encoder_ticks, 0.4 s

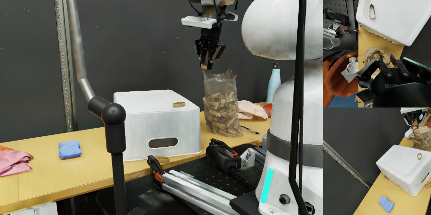R joints -17 -2 -4 -130 4 137 56, 516 -197 288, 15 0 -99, 97 17 15, 34. Camera -262 457 372, 84 -49 -25, -50 -86 0
1849,2021,1998,572,2093,3603,2683,34

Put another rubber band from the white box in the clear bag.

1823,2060,1948,513,2178,3733,2476,0
